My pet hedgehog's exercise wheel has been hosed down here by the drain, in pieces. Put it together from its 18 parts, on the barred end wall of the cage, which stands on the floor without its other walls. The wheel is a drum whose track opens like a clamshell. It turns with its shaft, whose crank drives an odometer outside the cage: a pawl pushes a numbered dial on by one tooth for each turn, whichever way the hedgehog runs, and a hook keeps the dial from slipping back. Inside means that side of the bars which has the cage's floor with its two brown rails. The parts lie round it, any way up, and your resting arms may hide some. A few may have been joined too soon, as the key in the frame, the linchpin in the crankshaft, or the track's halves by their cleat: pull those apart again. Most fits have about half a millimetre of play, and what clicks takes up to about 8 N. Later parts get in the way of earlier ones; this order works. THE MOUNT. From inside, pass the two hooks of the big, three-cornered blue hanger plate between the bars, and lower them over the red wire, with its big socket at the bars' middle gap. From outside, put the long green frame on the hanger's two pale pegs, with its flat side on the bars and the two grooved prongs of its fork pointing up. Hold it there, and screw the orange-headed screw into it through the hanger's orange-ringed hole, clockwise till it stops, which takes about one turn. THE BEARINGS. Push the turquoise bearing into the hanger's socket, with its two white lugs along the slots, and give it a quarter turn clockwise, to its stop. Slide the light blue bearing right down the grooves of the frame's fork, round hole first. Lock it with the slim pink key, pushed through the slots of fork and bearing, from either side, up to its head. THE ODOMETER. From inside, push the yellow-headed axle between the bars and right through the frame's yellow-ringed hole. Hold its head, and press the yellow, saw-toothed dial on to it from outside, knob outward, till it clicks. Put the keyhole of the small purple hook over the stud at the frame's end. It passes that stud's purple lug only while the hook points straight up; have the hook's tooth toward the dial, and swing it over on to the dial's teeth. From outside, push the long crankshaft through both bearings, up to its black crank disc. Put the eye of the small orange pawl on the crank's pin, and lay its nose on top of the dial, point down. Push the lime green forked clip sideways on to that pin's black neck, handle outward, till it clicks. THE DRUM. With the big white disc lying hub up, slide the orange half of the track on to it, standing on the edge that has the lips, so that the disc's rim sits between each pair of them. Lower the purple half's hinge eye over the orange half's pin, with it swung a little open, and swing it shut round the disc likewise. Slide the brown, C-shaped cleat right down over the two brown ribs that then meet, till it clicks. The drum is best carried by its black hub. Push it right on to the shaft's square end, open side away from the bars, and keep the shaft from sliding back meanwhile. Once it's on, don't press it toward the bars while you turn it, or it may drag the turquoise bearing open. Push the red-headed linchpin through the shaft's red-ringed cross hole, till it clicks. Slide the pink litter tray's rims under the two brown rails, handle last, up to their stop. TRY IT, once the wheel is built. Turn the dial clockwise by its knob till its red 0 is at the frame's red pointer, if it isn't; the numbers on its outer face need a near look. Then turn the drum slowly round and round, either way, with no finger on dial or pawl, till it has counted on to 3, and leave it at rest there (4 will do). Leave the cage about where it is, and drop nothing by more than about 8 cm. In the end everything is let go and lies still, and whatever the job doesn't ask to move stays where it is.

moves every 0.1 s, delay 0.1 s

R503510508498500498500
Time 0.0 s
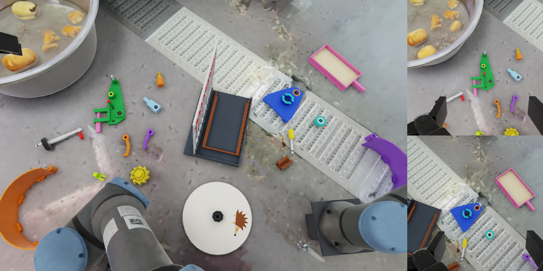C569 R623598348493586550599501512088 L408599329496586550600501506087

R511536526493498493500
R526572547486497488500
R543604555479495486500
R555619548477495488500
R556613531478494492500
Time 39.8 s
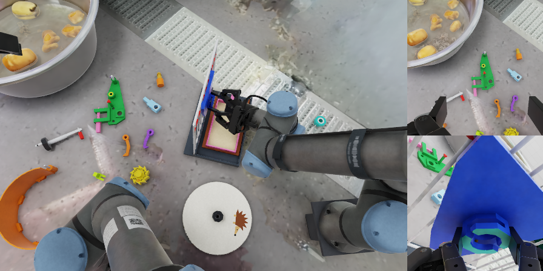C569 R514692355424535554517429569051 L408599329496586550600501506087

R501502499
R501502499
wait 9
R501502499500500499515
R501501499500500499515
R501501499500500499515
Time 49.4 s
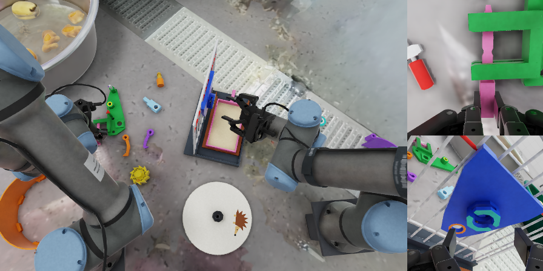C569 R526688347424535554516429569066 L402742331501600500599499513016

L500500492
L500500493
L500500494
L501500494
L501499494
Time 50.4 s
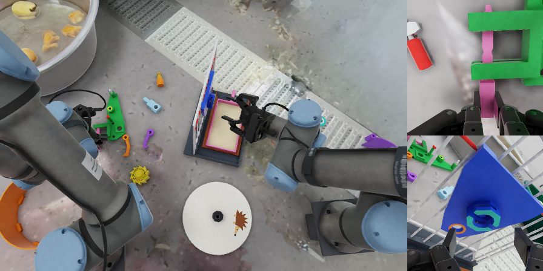C569 R526688347424535554516429569066 L402742326501600500599499513016

L500500497
L500500497
L500500497
L500500496
L500500496
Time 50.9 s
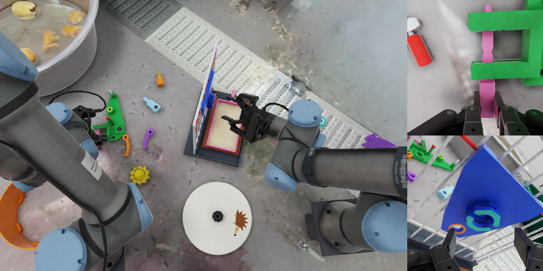C569 R526688347424535554516429569066 L402742325501600500599499513016

L500500496
L500500497
L501500497
L501500497
L501500496
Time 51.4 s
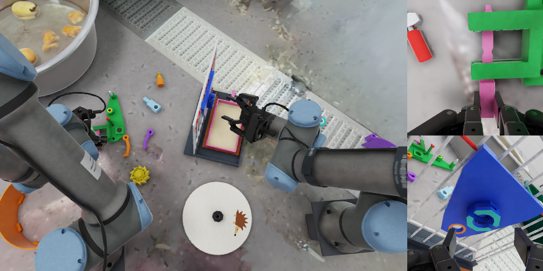C569 R526688347424535554516429569066 L403742324501600500599499513016

L500500497
L500500498
hold
hold
L500499499500500500515
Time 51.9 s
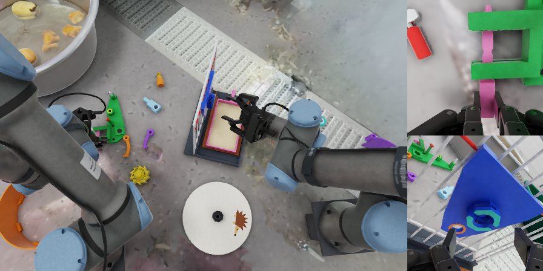C569 R526688347424535554516429569066 L403742323501600500599499513016

L500499499500500500515
L500499499500500500515
L499500501500500500507
hold
hold
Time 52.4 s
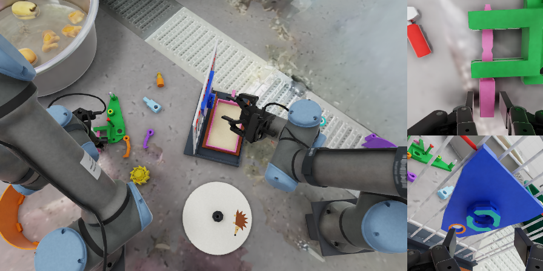C569 R526688347424535554516429569066 L403742323501600500599499513031

hold
hold
L500488514501501502500
L504460546506503506500
L512430574510505509500
L517429569510505509500
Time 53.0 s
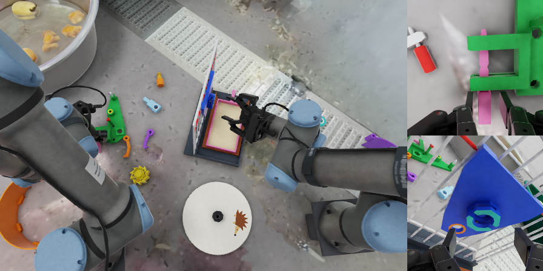C569 R526688347424535554516429569066 L404731336495600506599504510031

L512458536505502505500
L505488509
hold
hold
hold
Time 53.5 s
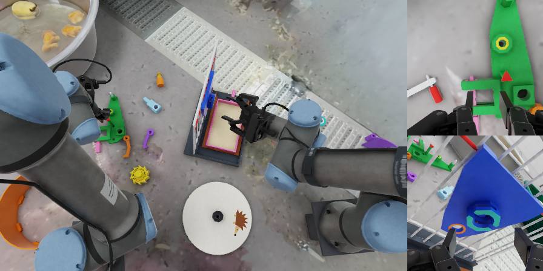C569 R526688347424535554516429569066 L407720345491599511599508508031

L503501508501500500500
L511503530502499500500
L524506561504498499500
L543509587505496499500
L563513601507496498500
L584516603507495497500
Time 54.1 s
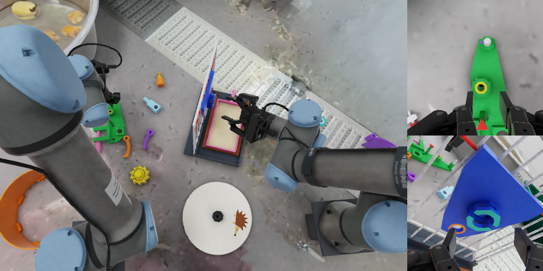C569 R526688347424535554516429569066 L419723373491598516599507513031

L596519595507496496500
L600519580506496496500
L587517558505497497500
L560512534503498498500
L528506514
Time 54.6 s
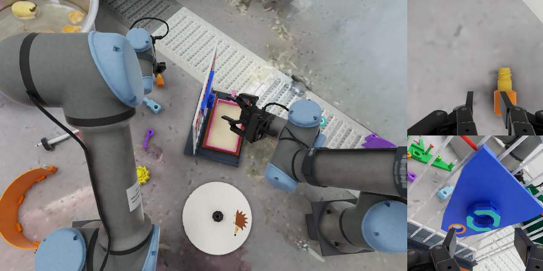C569 R526688347424535554516429569066 L458730406495597525598500519031

L507502503
hold
hold
hold
L500506502500500500511
L500512503500500499511
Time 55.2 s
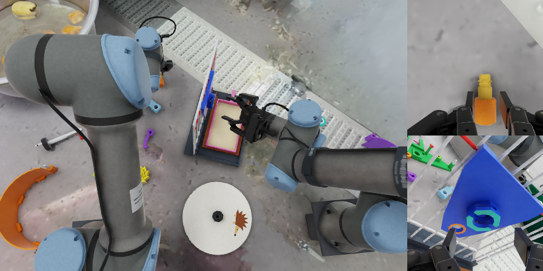C569 R526688347424535554516429569066 L459731407495597525598500519031

L500512503500500499511
L500512503
L499512504
L499511504
L499510503
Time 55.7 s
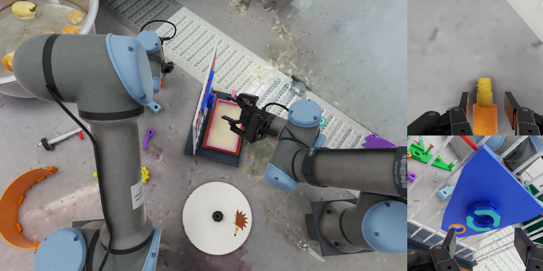C569 R526688347424535554516429569066 L459737408496597525598499519042

L499510503
L499512503
L499511504
L499507503
L499507503
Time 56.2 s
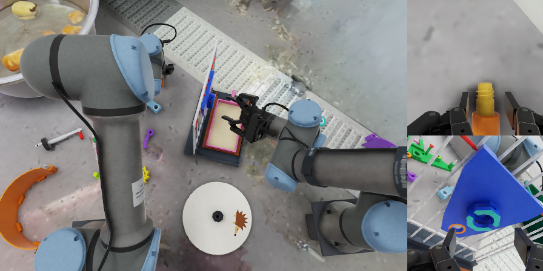C569 R526688347424535554516429569066 L459741410496597525598499519042

L499507502
L499508502
L499504501
hold
L500500500
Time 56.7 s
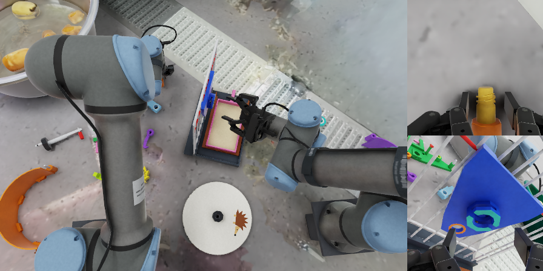C569 R526688347424535554516429569066 L459743410496597525598499519042

L500500500
hold
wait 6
L499498500
L498496500500498501500
L498496500
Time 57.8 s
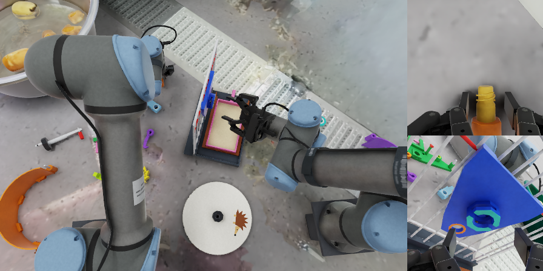C569 R526688347424535554516429569066 L459743410496597525598499519042

L499497501
L501498501500501500460
L501499501500501500460
L500499501500500500460
L500498502501500500475
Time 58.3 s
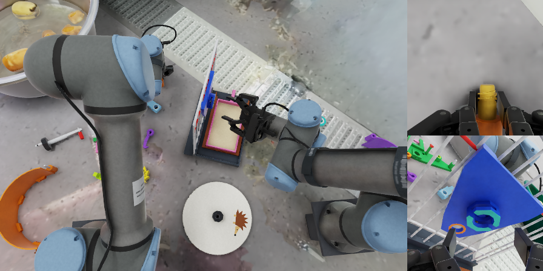C569 R526688347424535554516429569066 L459743410495597525598500520020

L500499501501500500480
L500499501500500500480
L500500499500500500480
hold
hold
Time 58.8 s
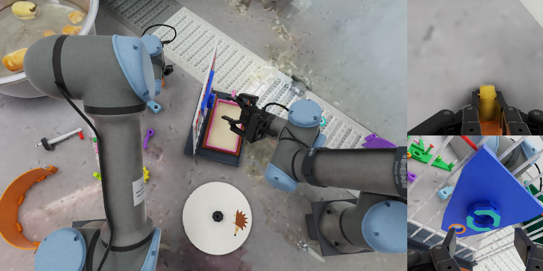C569 R526688347424535554516429569066 L459742410495597525598500520020

hold
hold
L500495500
L500490500
L500486500
L500486500
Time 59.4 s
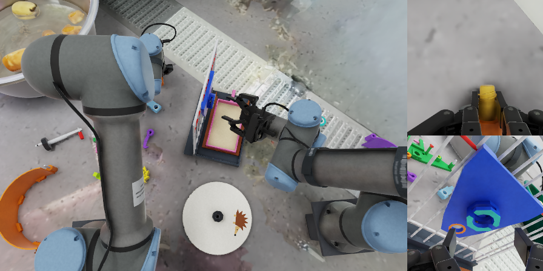C569 R526688347424535554516429569066 L459740410495597525598500520020

L500486500
L500486499
L500492499
L500497499
hold
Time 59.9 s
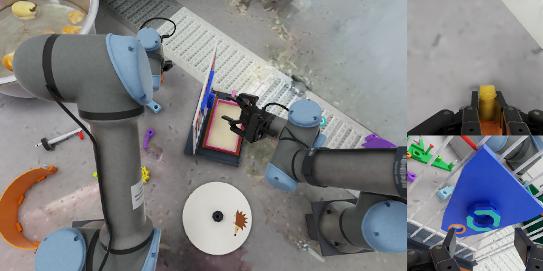C569 R526688347424535554516429569066 L459735410495597526598500520020

hold
L503495502500499500490
L513480507501496500490
L527456515502492501490
L542430520504488501490
L553409519506485501490
L563393513508482500490
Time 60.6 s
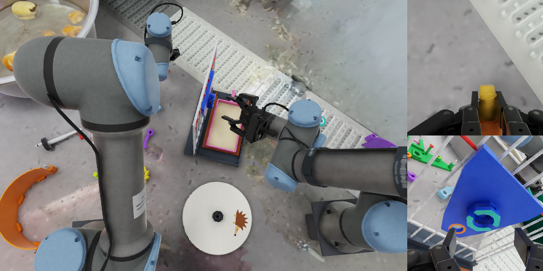C569 R526688347424535554516429569066 L471714416491596528594500533020

L568381505509481500490
L569374494510481499490
L565373484511482498490
L557381475511484497490
L547396472510486497490
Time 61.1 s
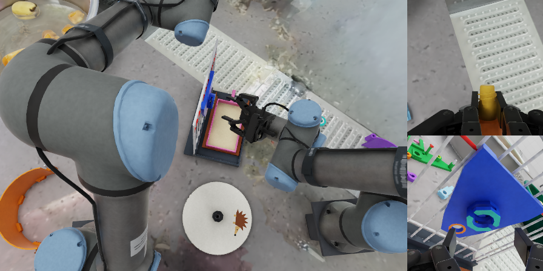C569 R526688347424535554516429569066 L501660413483591538581491558020

L535419474508489497490
L522448482505493498490
L509476492502497499490
L502493498
hold
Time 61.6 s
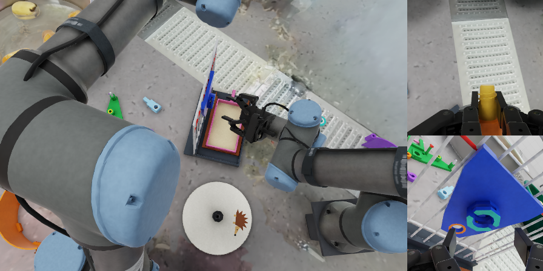C569 R526688347424535554516429569066 L510638406481588543574485565020

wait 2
R500498501502499499500
R499493506507498498500
R498486513515496495500
R497478520522495493500
R498474524526495490500
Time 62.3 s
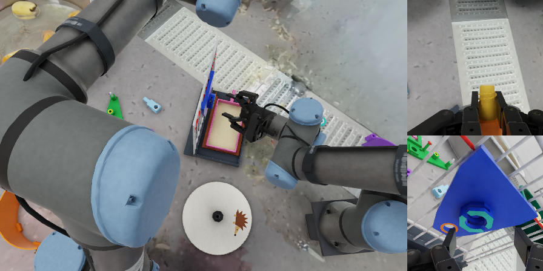C569 R525684351423531556510419558066 L510638406481588543574485565020

R498471526529495489500
R499471525529496489500
R500473523526497490500
R501478518521498492500
R501485512514499495500
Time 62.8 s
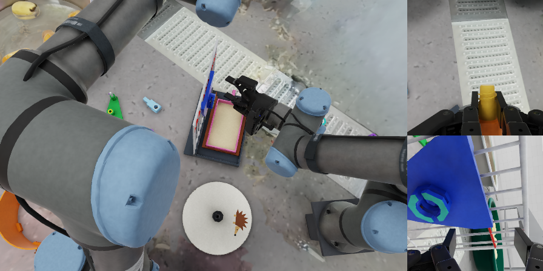C569 R525673361424518562493402520066 L510638406481588543574485565020

R500492505507499498500
R500497502
hold
hold
hold
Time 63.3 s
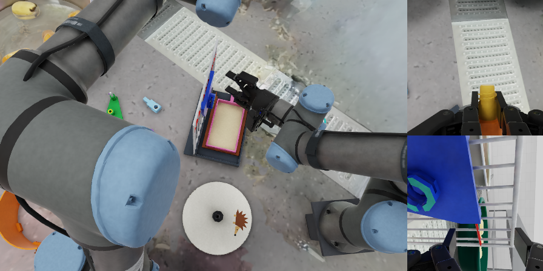C569 R525671363424516563491401514066 L510638406481588543574485565020

R499498501501500499500
R498494505505500498500
R497489510510500496500
R497483516516500495500
R497479521520501492500
R497475525523501491500
R496472527526502489500
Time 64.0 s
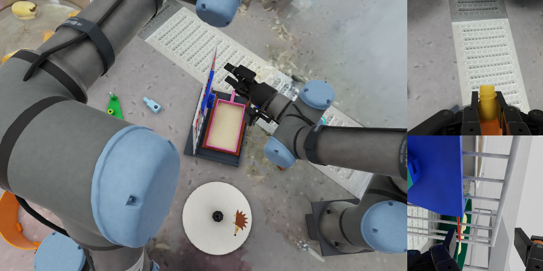C569 R524663370425507566482402490066 L510638406481588543574485565020

R498470528528503488500
R499469528529504487500
R501468529528505487500
R502470527527506488500
R502471525525506488500
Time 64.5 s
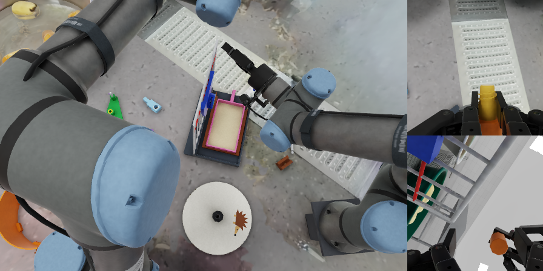C569 R523649382429491570463420452066 L510638406481588543574485565020

R504475521522507489500
R503478519518506490500
R503484513514505493500
R502490509508503496500
R501496503504501498500
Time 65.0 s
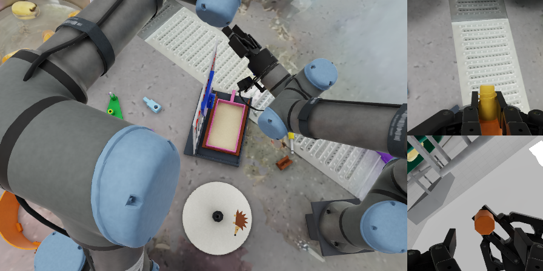C569 R524640390433480572449442437066 L510638406481588543574485565020

hold
hold
hold
hold
R497499504500500500486
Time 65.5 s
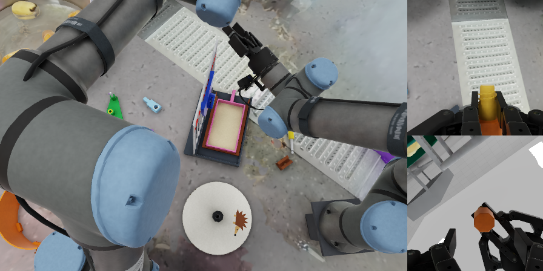C569 R524640390433480572449442436066 L510638406481588543574485565020

R494498507500500500486
R492497508500500500486
R493498507
R493498507
R493498507
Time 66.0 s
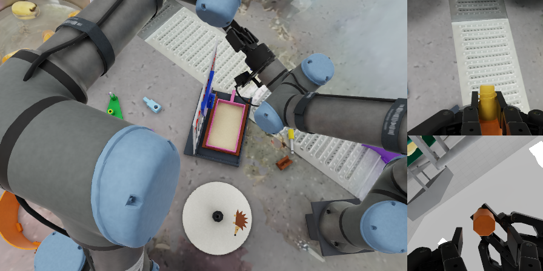C569 R521639393433480572449443436052 L510638406481588543574485565020

R494498505
R495499505
R496499505
R495500505
R496499504
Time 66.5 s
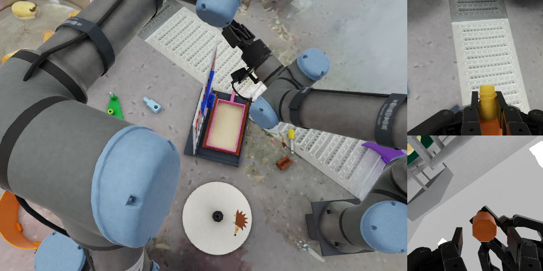C569 R519638395433480572449443436052 L510638406481588543574485565020

R496500503
R497499503
R497500503
R497500503
R498500502
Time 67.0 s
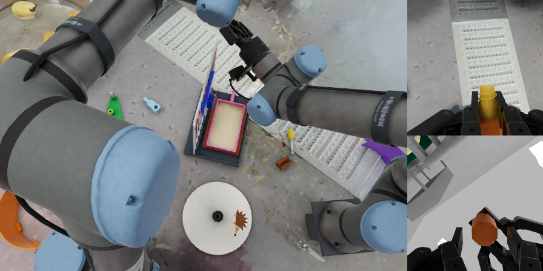C569 R517637397433480572449443436052 L510638406481588543574485565020

R498500502
R499500502
R498500502
R499500502
R498500502
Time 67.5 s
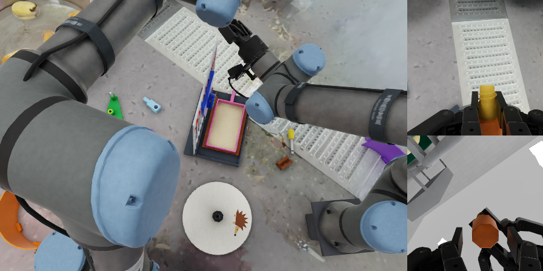C569 R517637398433480572449443436052 L510638406481588543574485565020

R498500502
R498500501
R498500501
R498501502
R498500502
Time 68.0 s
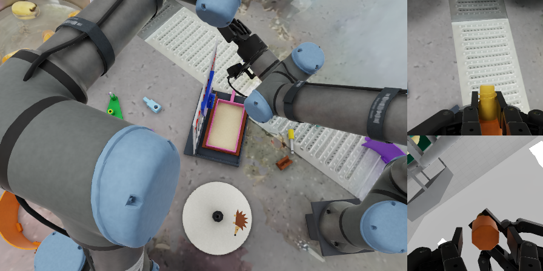C569 R516637398433480572449443436052 L510638406481588543574485565020

R498500502
hold
hold
R500501500500500500460
R500501500500500500460
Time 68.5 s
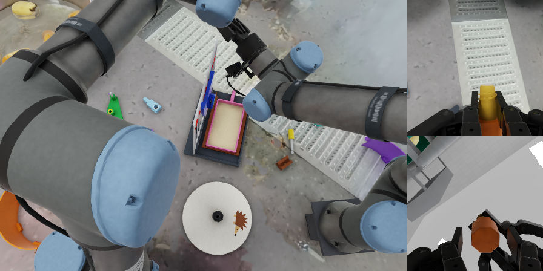C569 R515637399433480572449443436052 L510638406481588543574485565020

R500501500500500500460
R500501500500500500463
R500501500500500500469
R500501500500500500469
R500501499499500500469
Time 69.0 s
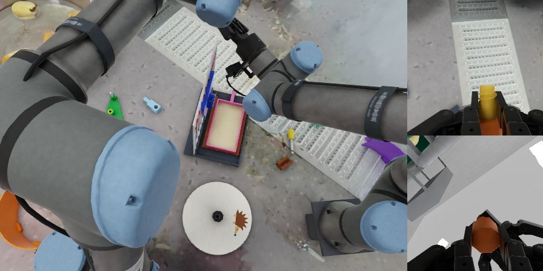C569 R515637399433480572449443436031 L510638406481588543574485565021

R500501499
R500501500
hold
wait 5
L500500500500500500515
L500500500500500500515
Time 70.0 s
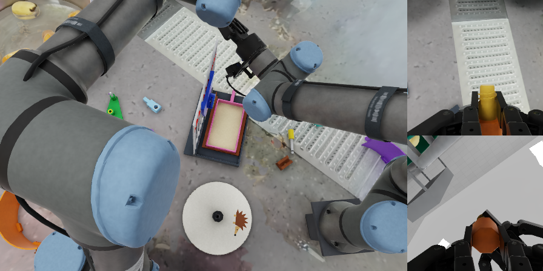C569 R515637399433480572449442436031 L510638406481588543574485565021

L500500500500500500515
L500500500500500500508
hold
hold
L503487493
L509461481
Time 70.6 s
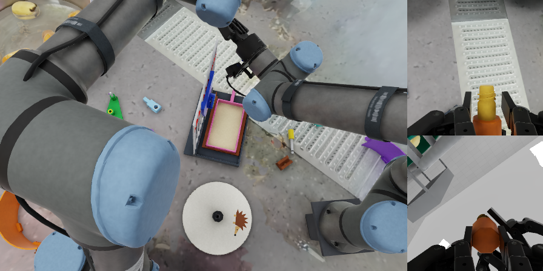C569 R515637399433480572449442437031 L510637406481588543574485565035

L511449475
L507465484
L501490495
hold
hold
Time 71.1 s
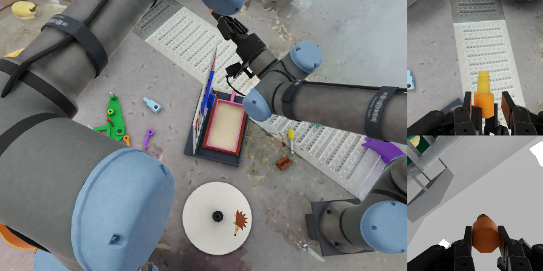C569 R515637399433480572449442437031 L513624400481588543574484565035

hold
R511515499501499497490
R538552494503498490490
R572595481505496482490
R595616463505495478490
R565576469503496486490
R557560464502496488490
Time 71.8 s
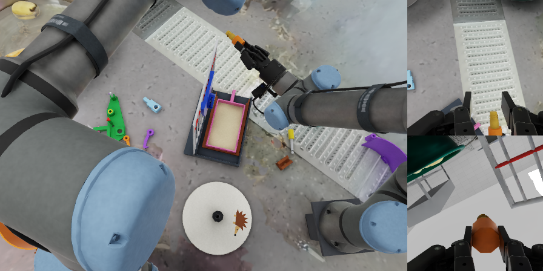C569 R543672390426492567441459431031 L513624400481588543574485565035

R537538471502497492490
R534534475501498493490
R508508493
hold
hold
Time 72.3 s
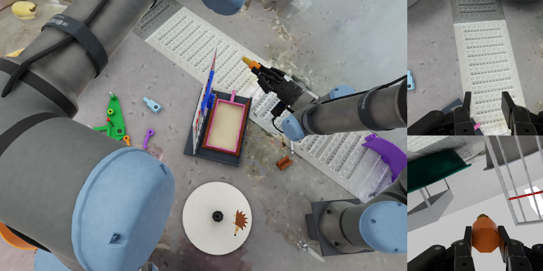C569 R553681383424496565441464428031 L513625400481588543574485565035

hold
R490509492501496499490
R467530473504486495490
R442555446508474492490
R433571423512466490490
R443570417512467492490
R464551435509476495490
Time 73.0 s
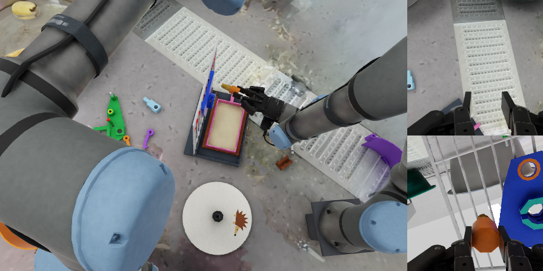C569 R532703359406499533468479408031 L513625400481588543574485565035

R484525467504488498490
R496506491501497500490
hold
hold
hold
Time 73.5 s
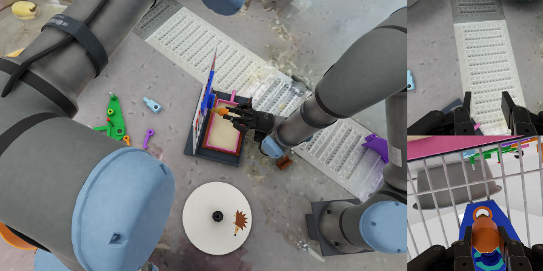C569 R528709351403499523477483404031 L513625400481588543574485565035

hold
L493508501499497499500
L474529503497489497500
L446558504494477494500
L421583500492465492500
L404598490491457492500
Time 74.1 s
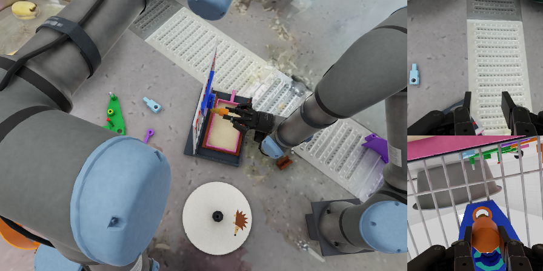C569 R528709351403499523477483404031 L497642401477592532556485582035

L399603477491454492500
L402599465491454493500
L415586459492457494500
L434567460494464496500
L460542472496477498500
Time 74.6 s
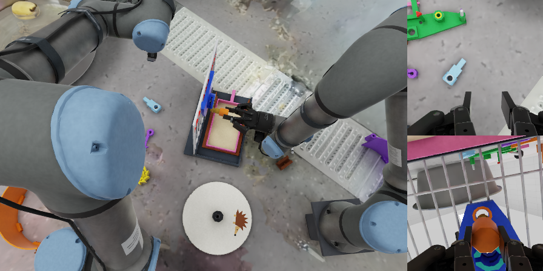C569 R528709351403499523477483404031 L456683386474597503490495599035

L483518486498490499500
L497504497
hold
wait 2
L490509499500495500500
L465534495500483500500
